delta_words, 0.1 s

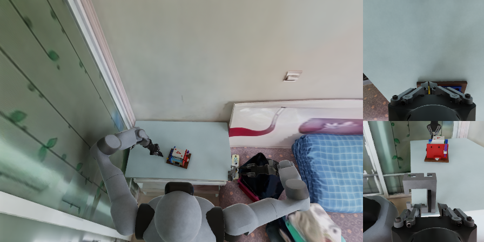R 386 1325 476, -87 48 13, 14 0 99, 35. L -168 1354 603, 51 84 -16, 29 0 96, 4. Camera 1396, -1 83 56, 100 2 0

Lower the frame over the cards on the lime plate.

R left 4 down 2 away 1 tipaway 0 close 1 L right 0 close 1
